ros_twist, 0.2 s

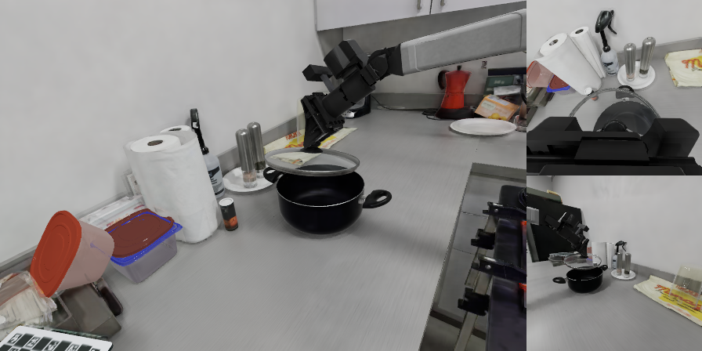R 597 20 231, 78 14 -61, 1 -98 -20, 42. Camera 249 592 483, 61 -65 -44, -77 -63 -13

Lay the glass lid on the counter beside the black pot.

twist: {linear: {x: -0.020, y: 0.134, z: 0.007}, angular: {x: -0.07, y: -0.10, z: 0.20}}
gripper: {position: 0.000}
